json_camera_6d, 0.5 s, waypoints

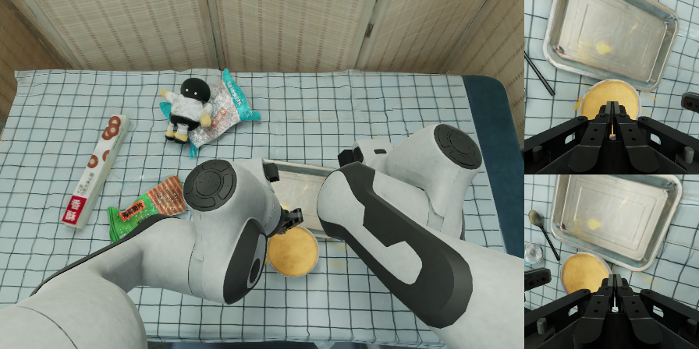R 149 86 730, -28 37 89, 95 -4 31, 1. L 35 108 728, 30 29 91, 94 -24 -23, 1. Camera 860, -2 -37 -93
{"right": {"position": [0.149, 0.086, 0.730], "rotation": [-0.154, -0.927, 0.342, 0.949, -0.042, 0.313], "gripper": 0.001}, "left": {"position": [0.035, 0.108, 0.728], "rotation": [-0.150, -0.925, 0.350, 0.942, -0.241, -0.233], "gripper": 0.001}}

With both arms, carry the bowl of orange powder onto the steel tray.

{"right": {"position": [0.141, 0.119, 0.744], "rotation": [-0.156, -0.925, 0.347, 0.951, -0.046, 0.306], "gripper": 0.036}, "left": {"position": [0.011, 0.138, 0.738], "rotation": [-0.155, -0.922, 0.355, 0.941, -0.248, -0.231], "gripper": 0.036}}
